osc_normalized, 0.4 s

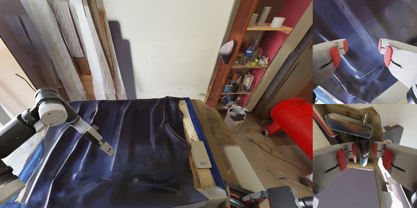R 260 -528 25, 14 40 -91, -94 34 1, 58. L 482 280 315, 17 -14 -98, -62 -79 1, 106. Base. Camera 75 1 986, 75 -1 -66, -1 -100 1

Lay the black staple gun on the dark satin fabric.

[-0.002, 0.000, -0.021, 0.000, 0.000, 0.000, -0.09, 0.000, 0.000, 0.000, 0.000, 0.000, 0.000, -1.00, 0.000, 0.000, 0.000]
